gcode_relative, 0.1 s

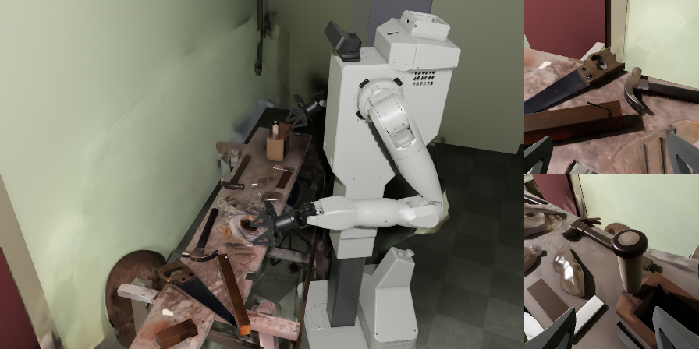R 201 -487 197, 84 27 -46, 28 -96 -6, 61. L 452 247 158, 93 -2 -36, -2 -100 0, 89. Camera 575 1577 1328, -9 -82 -56, -99 11 0

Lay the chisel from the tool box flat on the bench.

T1 G91 G1 X1.2 Y-5.5 Z1.3 A-0.7 B-1.1 C0.8 S65.2
